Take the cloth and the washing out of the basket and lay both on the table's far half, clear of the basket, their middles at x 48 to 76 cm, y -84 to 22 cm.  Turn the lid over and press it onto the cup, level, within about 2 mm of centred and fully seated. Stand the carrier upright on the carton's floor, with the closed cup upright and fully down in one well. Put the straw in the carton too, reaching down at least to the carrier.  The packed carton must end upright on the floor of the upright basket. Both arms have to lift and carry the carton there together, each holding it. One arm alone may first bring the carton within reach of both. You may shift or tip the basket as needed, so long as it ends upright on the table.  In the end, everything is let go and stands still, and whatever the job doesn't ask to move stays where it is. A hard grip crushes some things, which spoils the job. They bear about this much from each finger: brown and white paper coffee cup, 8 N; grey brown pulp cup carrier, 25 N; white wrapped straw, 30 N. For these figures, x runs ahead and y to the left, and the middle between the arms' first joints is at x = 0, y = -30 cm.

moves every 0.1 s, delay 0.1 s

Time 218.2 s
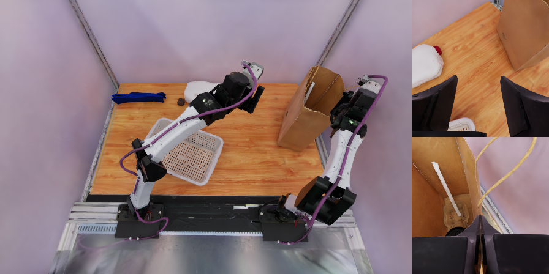C559 R634662383547538580585505448002 L542647385559537572577501436063

R498503501
R498503501
R498503501
R499503500
R500503500
R500503500
R499503500
R499503500
R499503500
R500503500
R499503500
R499503500
R499502500
R500502500
R500502500
R499502500
R499502500
R500502500
R500502500
R500502500
R499502500
R500502500
R500502500
R500502500
R487499499499492501499
R474497498499484501499
R465497497499479501499
R459497495499475500499
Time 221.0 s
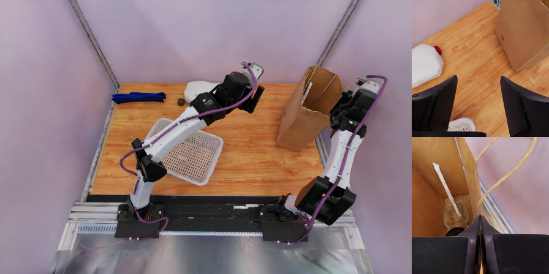C559 R633662384545538581586506450002 L542647385559537572577501436063

R457496492499474498499
R456495492500472497499
R456495491501471496499
R456495490501470496499
R457494489502470495499
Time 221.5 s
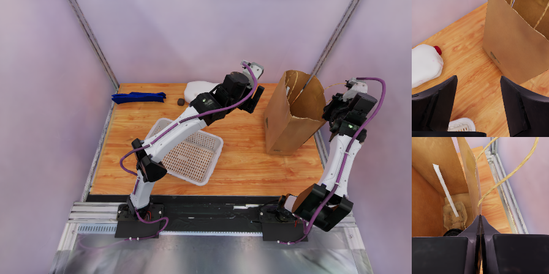C559 R618662382517540590597510478002 L542647385559537572577501436063

R458495487502470495499
R460494486502470495499
R460494484502470495499
R461494483503470495499
R461496480502471496499
